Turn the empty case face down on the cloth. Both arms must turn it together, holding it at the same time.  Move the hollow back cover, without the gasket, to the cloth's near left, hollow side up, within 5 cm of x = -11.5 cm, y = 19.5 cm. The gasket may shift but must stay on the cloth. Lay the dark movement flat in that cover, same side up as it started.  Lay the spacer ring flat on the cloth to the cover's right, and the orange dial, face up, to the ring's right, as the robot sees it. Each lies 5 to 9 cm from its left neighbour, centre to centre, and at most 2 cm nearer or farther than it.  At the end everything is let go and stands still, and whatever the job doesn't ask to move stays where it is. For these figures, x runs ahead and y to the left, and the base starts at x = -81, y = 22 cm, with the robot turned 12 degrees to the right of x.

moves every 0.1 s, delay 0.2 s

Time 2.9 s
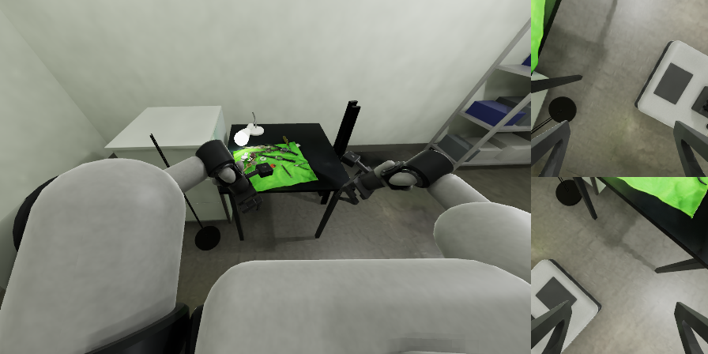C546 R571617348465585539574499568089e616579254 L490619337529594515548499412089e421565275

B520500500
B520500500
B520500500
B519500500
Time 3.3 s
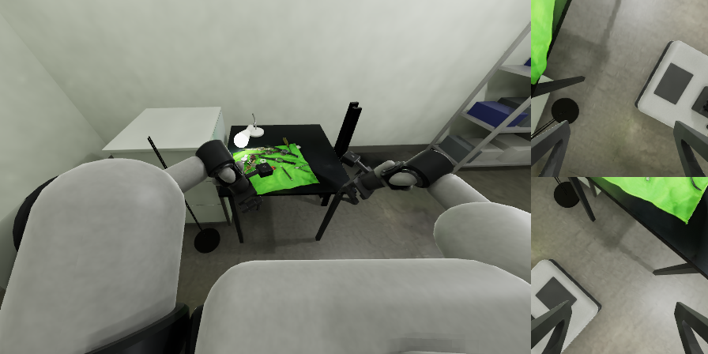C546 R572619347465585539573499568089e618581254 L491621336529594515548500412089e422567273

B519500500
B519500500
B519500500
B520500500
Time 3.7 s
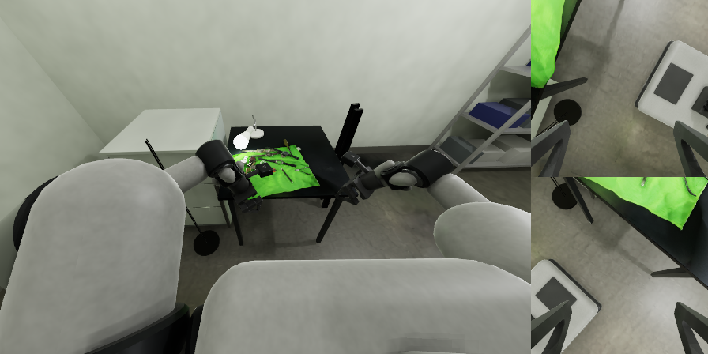C545 R571616344465585539574499568089e616579250 L490618334529594515548500412089e421564271

B520500500
B520500500
B520500500
B519500500
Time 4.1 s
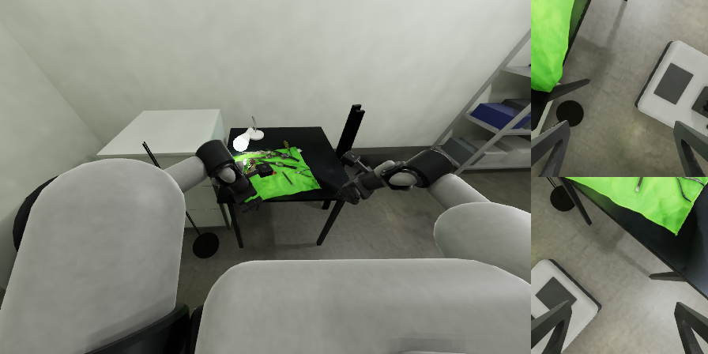C545 R569614348465585539574499568089e615577255 L489616338529594515548500412089e420562275

B519500500
B519500500
B520500500
B520500500
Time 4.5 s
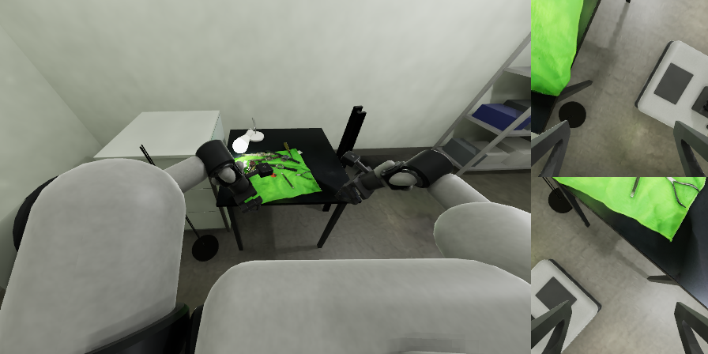C546 R568617348465585539574499567089e613579255 L487619338529594515547500412089e418565276

B520500500
B520500500
B520500500
B519500500
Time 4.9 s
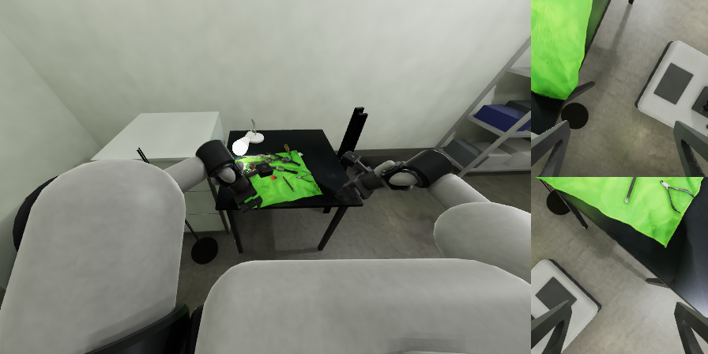C545 R569616350465585538573499569089e616578257 L489618339529594516549500413089e420564275

B519500500
B519500500
B520500500
B520500500
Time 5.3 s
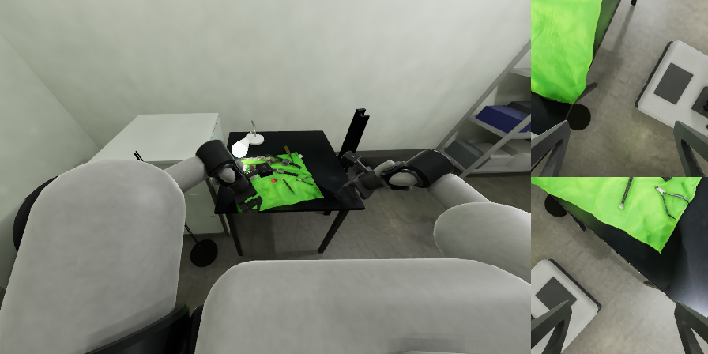C545 R572610347466585539574499567089e617573254 L491612337529594515547500412089e422558275

B520500500
B520500500
B519500500
B519500500
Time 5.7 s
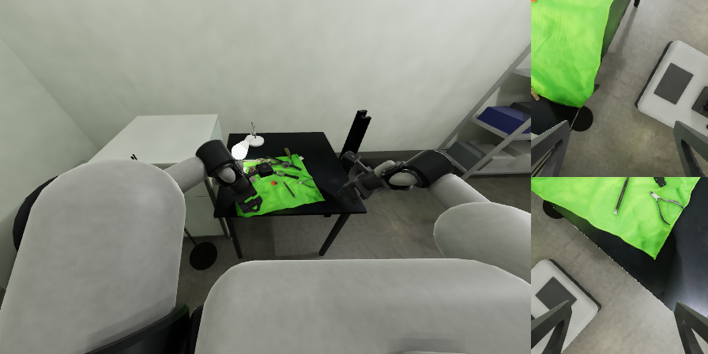C545 R573616351465585539574499567089e618578257 L492617341529594515547500412089e423564278

B519500500
B520500500
B520500500
B520500500
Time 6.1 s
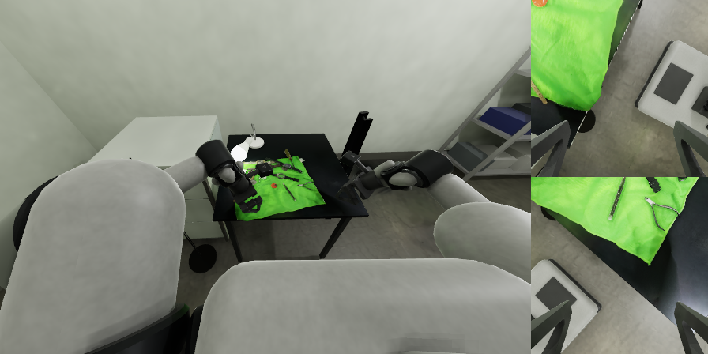C545 R573619350465585539573499568089e619581257 L492621339529594515548500412089e424567276

B520500500
B519500500
B519500500
B519500500
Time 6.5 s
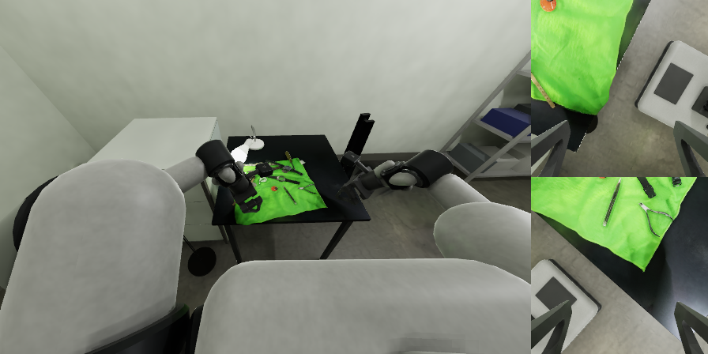C545 R568617349465585539574499568089e613580255 L487619339529594515548500412089e418565276

B519500500
B520500500
B520500500
B520500500
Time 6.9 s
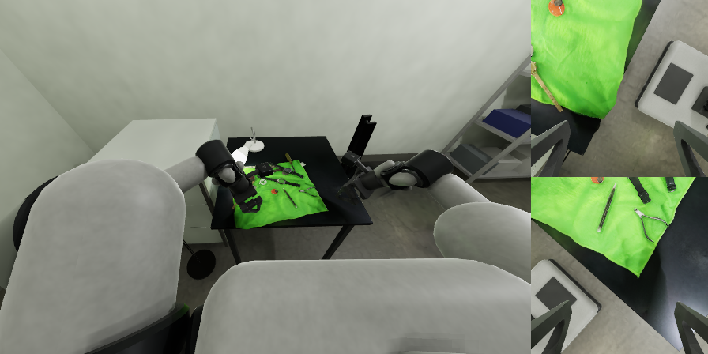C544 R570613349465585539574499568089e615576256 L489615339529594515547500412089e420561277

B520500500
B520500500
B520500500
B519500500
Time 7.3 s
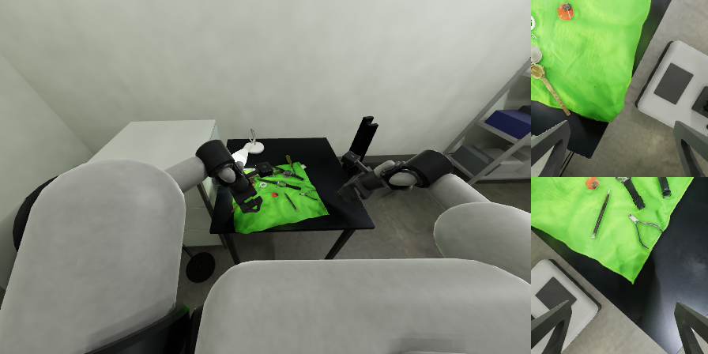C545 R569616347465585539573499568089e615579254 L489618336529594515548500412089e420564273

B519500500
B519500500
B520500500
B520500500
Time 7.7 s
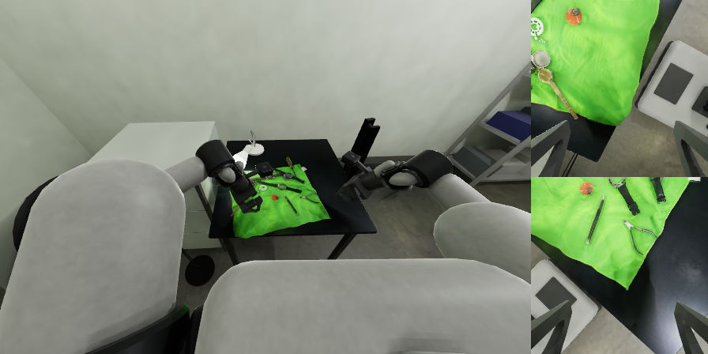C545 R568616348465585539574499567089e613578254 L487618338529594515547500412089e418564275

B520500500
B520500500
B519500500
B519500500
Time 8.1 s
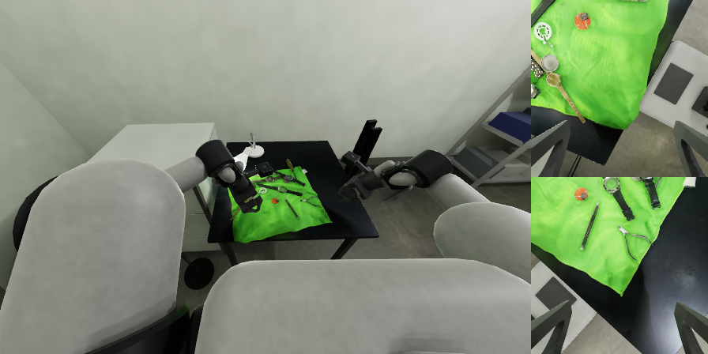C545 R571614346465585539574499568089e616576253 L490616336529594515548500412089e421562273

B519500500
B520500500
B520500500
B520500500
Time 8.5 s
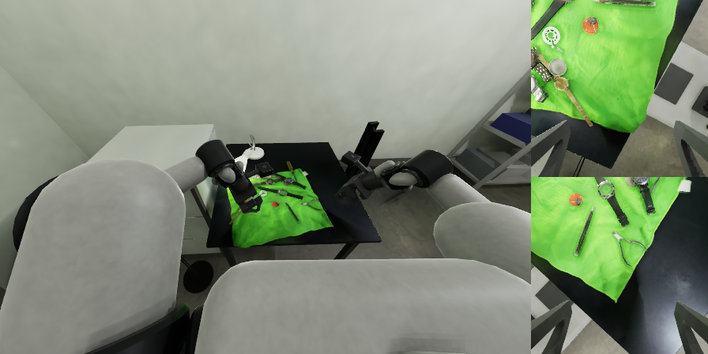C545 R568617351465585539573499568089e613579258 L487619341529594515548500412089e418565278

B520500500
B519500500
B519500500
B519500500
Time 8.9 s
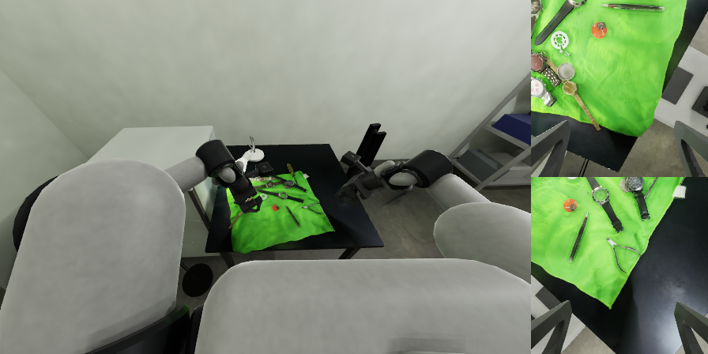C545 R568615347466585539574499567089e613577253 L487616337529594515547500412089e418562275

B520500500
B520500500
B520500500
B520500500
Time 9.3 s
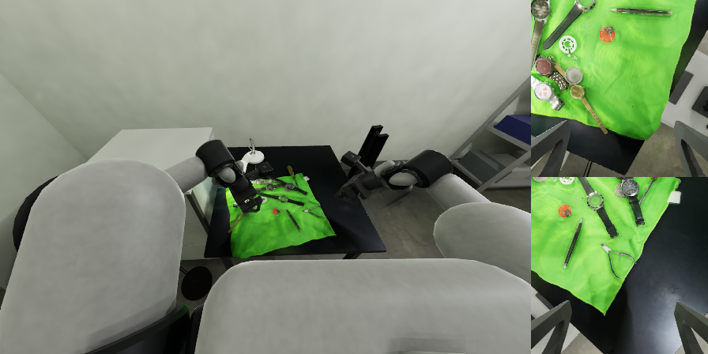C545 R568616350465585539573499568089e614578256 L487617339529594515548500412089e419563276

B520500500
B519500500
B519500500
B519500500
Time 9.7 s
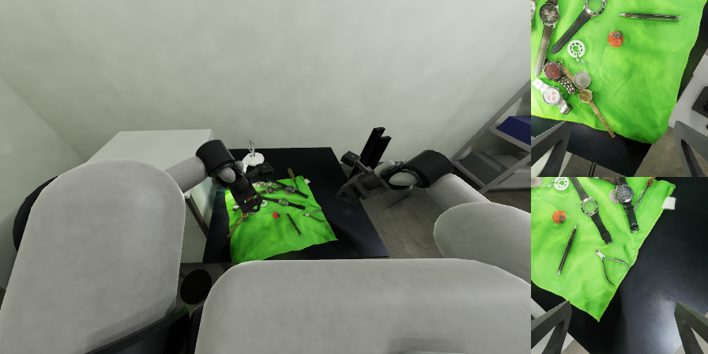C546 R570617347465585539574499568089e615580253 L489619337529594515548500412089e420565274

B520500500
B520500500
B520500500
B520500500
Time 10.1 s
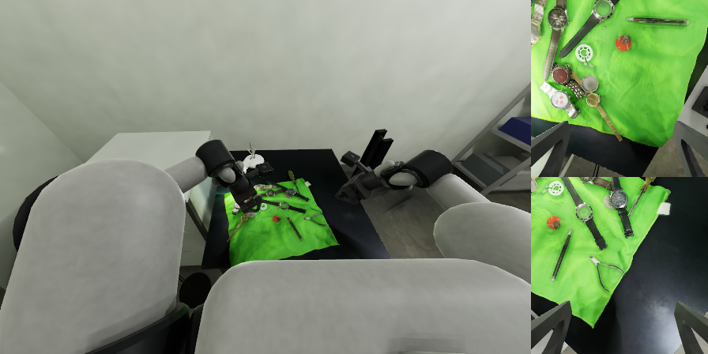C545 R570618351466585539574499567089e615581258 L489620342529594515547500412089e420566279

B520500500
B520500500
B514500500
B509500500
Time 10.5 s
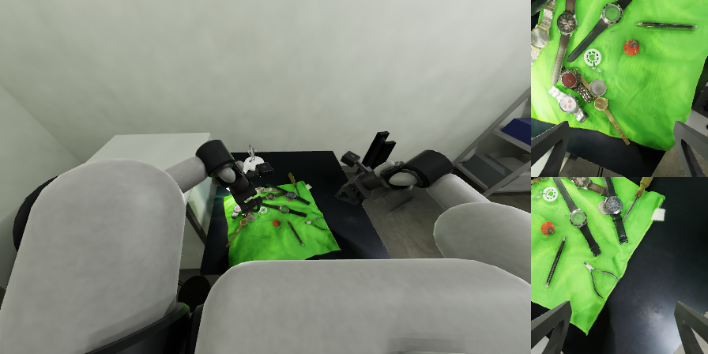C545 R569617346465585538573499568089e615579252 L488618335529594516549500413089e420565270

hold
hold
hold
hold
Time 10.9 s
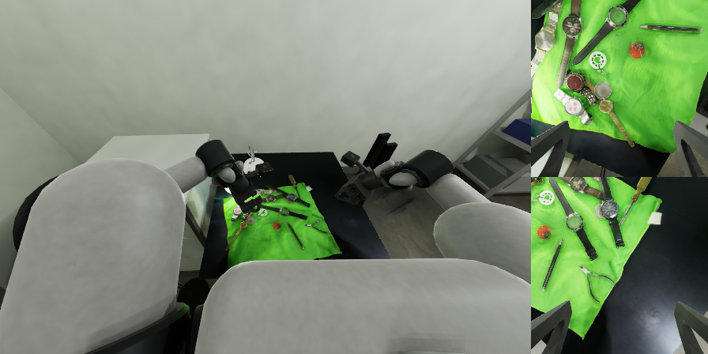C546 R571612350466585539574499567089e616574256 L490614340529594515547500412089e421561278

L503513508497496503495
L507525515495491505495
L510524514496492504495
L513521514497493503493
L510527515495491505495e530517519
L510524514496492505495e526512518
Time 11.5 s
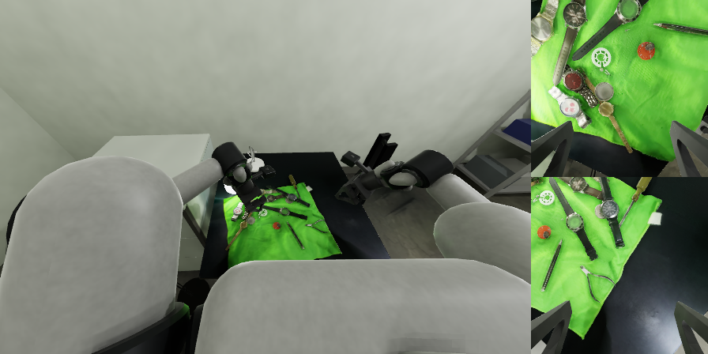C546 R571612350466585539574499567089e616574256 L491624345521597512557497418080e430568284

L514522513496492504493
L512525516496491505495
L510523513496492504495
L513522511495493504493
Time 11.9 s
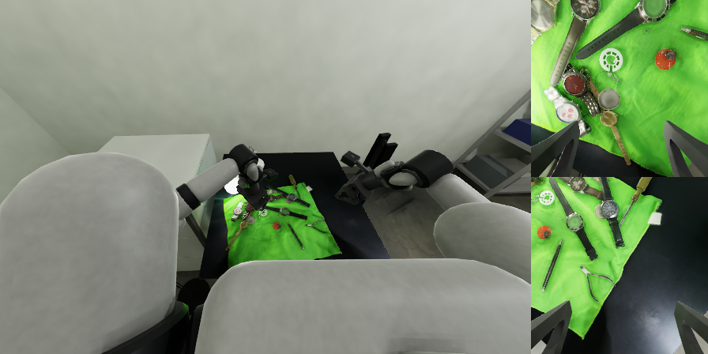C546 R571612350466585539574499567089e616574256 L493633351513599509567498426071e439572290

L512525515495491505493
L511522513496492504494
L512518510497495502493
L507518510498495502493
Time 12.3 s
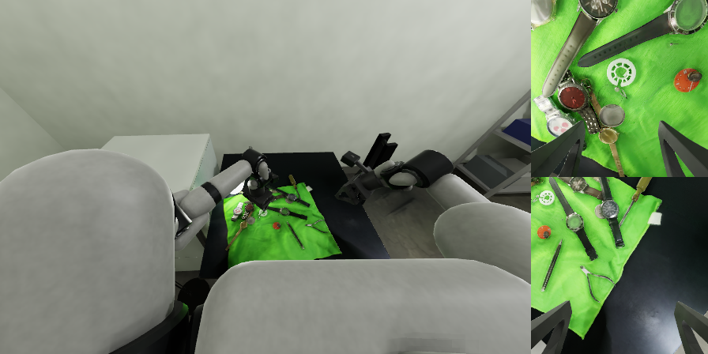C546 R571612350466585539574499567089e616574256 L495644355504600502576498435062e451575296

L506517508499496501500
L508513506500497500500
L506511506500498500500e511492509
L504507505e507490508
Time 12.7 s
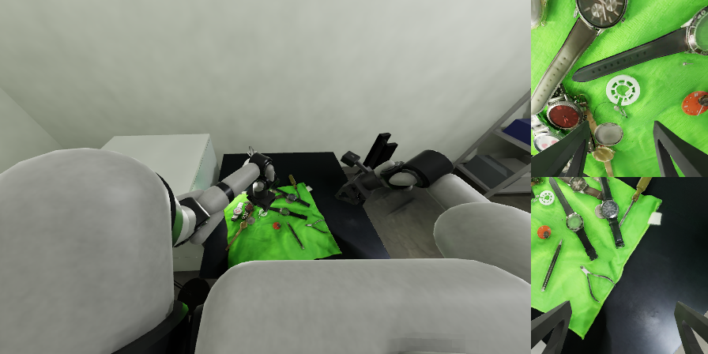C546 R571612350466585539574499567089e616574256 L497652358500600499580499440054e459575300

L502504504
L503504504
L503507501
L503508499
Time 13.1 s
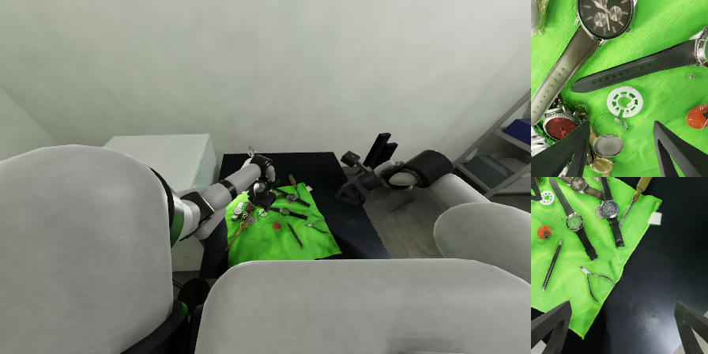C546 R571612350466585539574499567089e616574256 L497655360500600500581500442054e461574302

L504508500
L504506500e504493505
L504503500e503493504
L502498502
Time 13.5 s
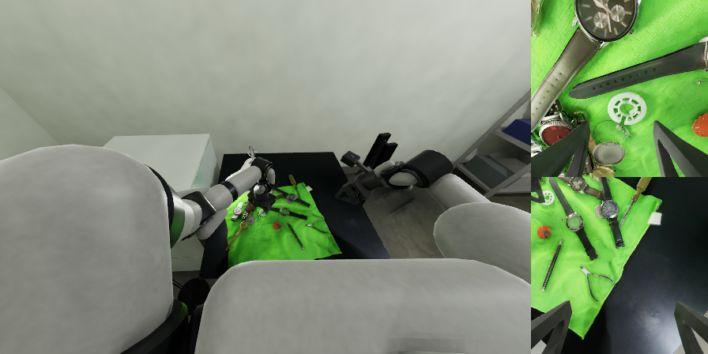C546 R571612350466585539574499567089e616574256 L497657359500600499581500442054e462573302

L500498504
L501500502
L501499502
hold
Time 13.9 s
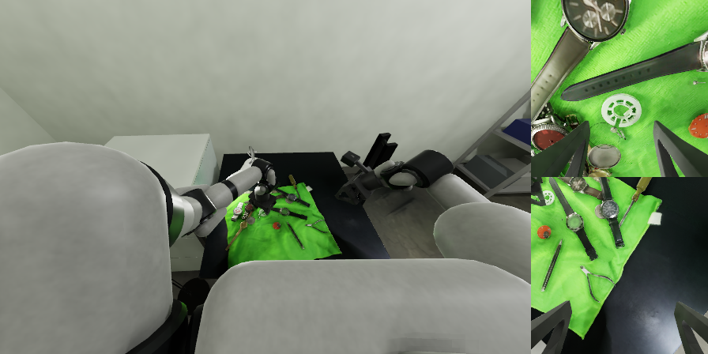C546 R571612350466585539574499567089e616574256 L498658359501600499581499441054e462572303

hold
L502504500
L504507500
L505508499
L505504498
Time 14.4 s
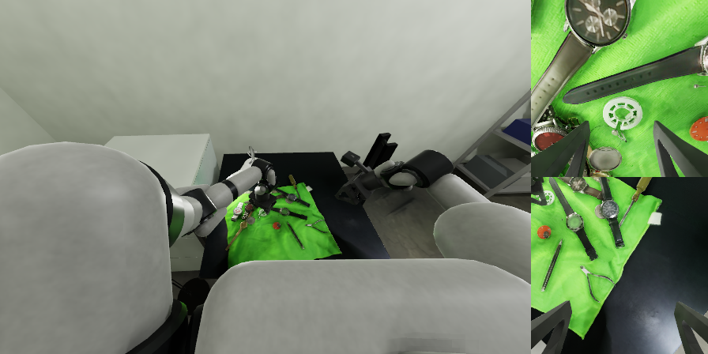C546 R571612350466585539574499567089e616574256 L498658360500600500581499441054e463572303

L503505498
L502507498
L502508497e506495504
L503506497e505494504
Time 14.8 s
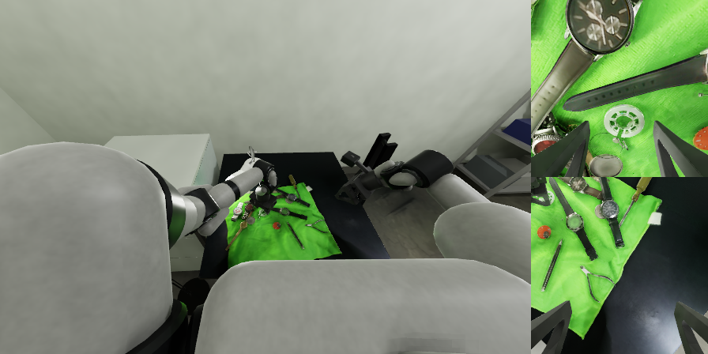C546 R571612350466585539574499567089e616574256 L499660361500600501581501442054e464572303

L503503499
L502501500
L503502497
L502501497
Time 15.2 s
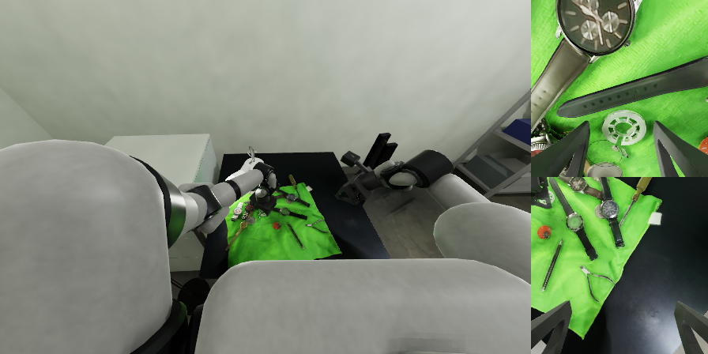C546 R571612350466585539574499567089e616574256 L499662360500600500581500441054e465571304

L502501498
L502501498
L502502497
L502501498
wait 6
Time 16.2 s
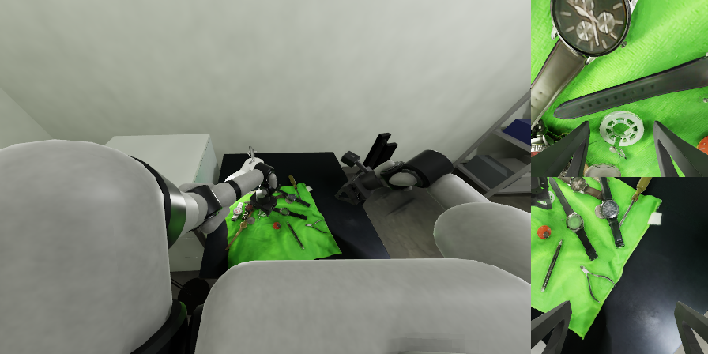C546 R571612350466585539574499567089e616574256 L499662360500600500581500441054e465571304

hold
L500501500
L500501500
hold
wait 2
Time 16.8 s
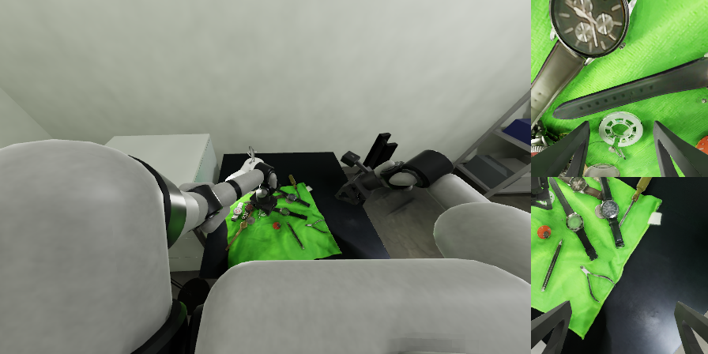C546 R571612350466585539574499567089e616574256 L499662360500600500581500441054e466570304

hold
L500500500500500500495
L499500500500500501495
L499500500500500501493
L499500500500500500493
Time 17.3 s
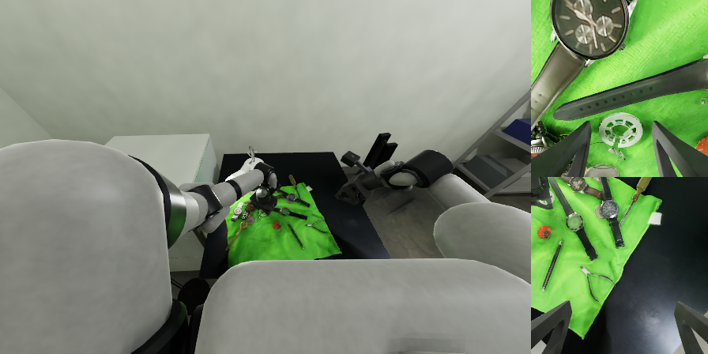C546 R571612350466585539574499567089e616574256 L499662360501600500581500441051e466570304

L499500500500500500493
L499500500500500500493
L500500500500500500493
L500500500500500500493
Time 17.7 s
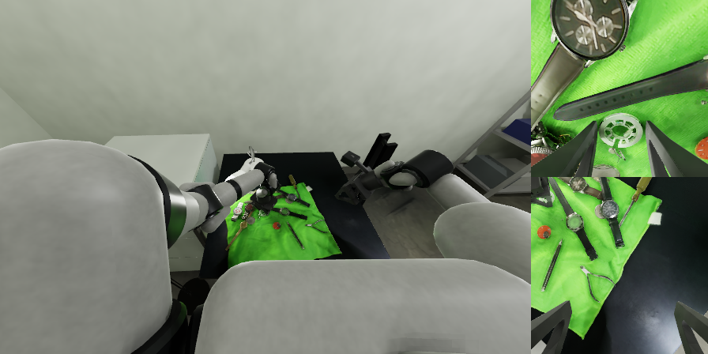C546 R571612350466585539574499567089e616574256 L499662360500600500581500441039e466570304

L499500500500500500493
L499500500500500500495
L500500500499500500495
L500500500500500500506
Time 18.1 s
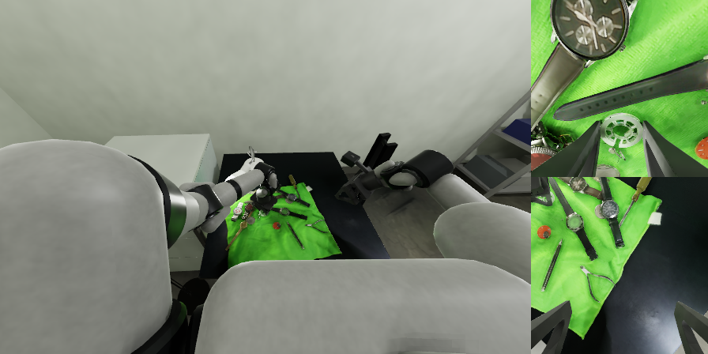C546 R571612350466585539574499567089e616574256 L499662360500600500581500441036e466570304

hold
hold
hold
hold
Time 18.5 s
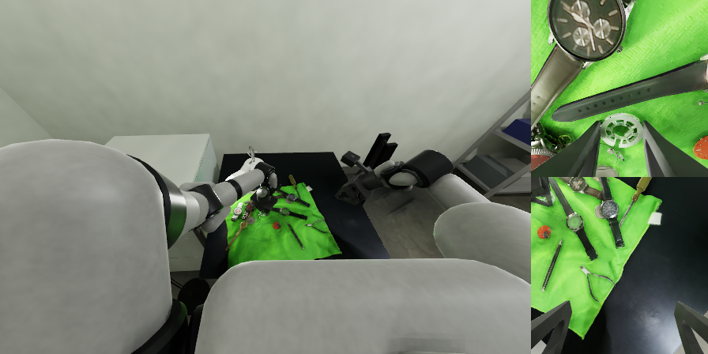C546 R571612350466585539574499567089e616574256 L500662360501600500581499441036e466570304

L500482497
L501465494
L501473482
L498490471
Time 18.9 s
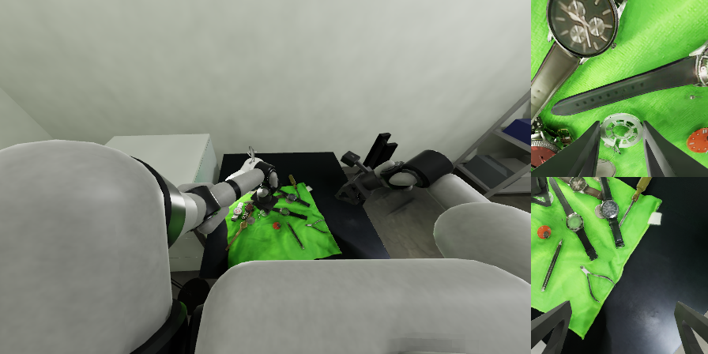C546 R571612350466585539574499567089e616574256 L501658359501600500580499441035e464572303

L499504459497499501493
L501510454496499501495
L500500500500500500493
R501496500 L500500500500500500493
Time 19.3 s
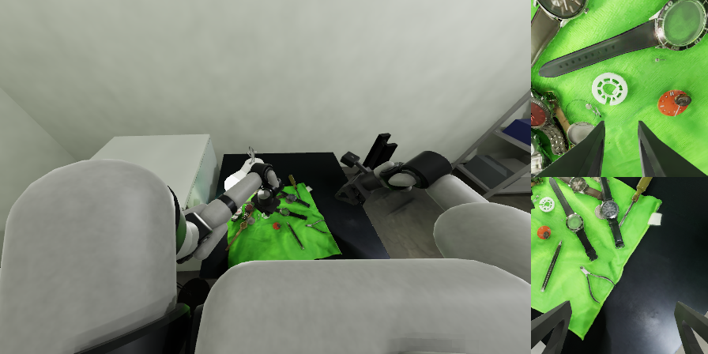C545 R569616347465585538573500568089e614576253 L501659342502600499581498441024e458585290

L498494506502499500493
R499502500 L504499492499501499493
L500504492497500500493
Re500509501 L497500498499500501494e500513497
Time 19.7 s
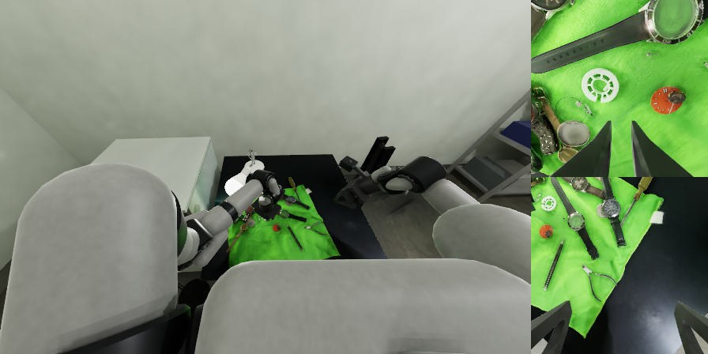C546 R567626347465586538573500568089e613585254 L500668345502600502581500442016e457595288

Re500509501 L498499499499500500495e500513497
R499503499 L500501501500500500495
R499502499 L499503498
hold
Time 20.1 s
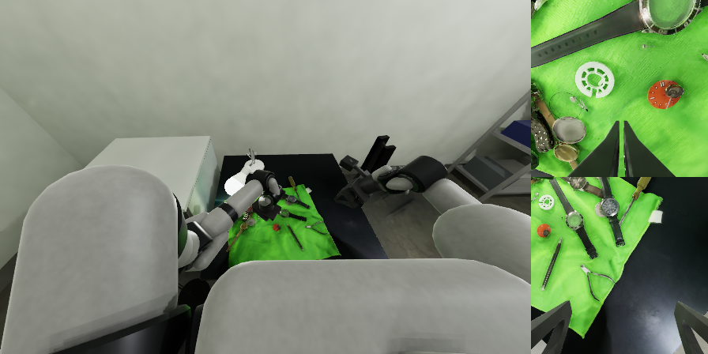C546 R567626347465586538573499568089e613585254 L499667344501600500581500441002e457596287

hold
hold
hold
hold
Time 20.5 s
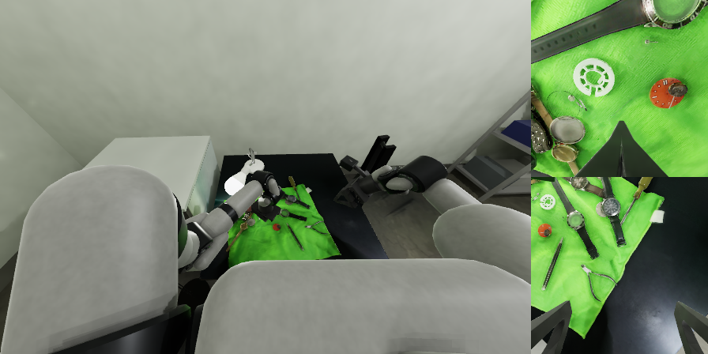C546 R567625347465586538573500568089e613585254 L499667343500600499581499441000e457596287

hold
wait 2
L501499506500505500515
L501498512501510500515
L499495519502513500526
